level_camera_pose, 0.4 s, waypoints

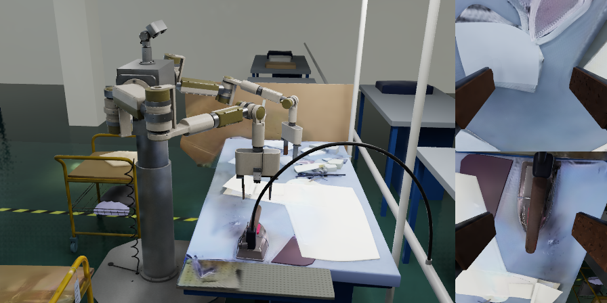R 102 671 1390, 0 100 0, -100 0 7, 84. L 336 821 2196, -1 100 0, 42 0 -91, 83. Camera 869, 0 34 94, 100 0 0
R526668598500600500400500507084 L584705799499600500542500409083

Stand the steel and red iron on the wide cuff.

R525673597500600500402500519084 L584705799499600500542500409084
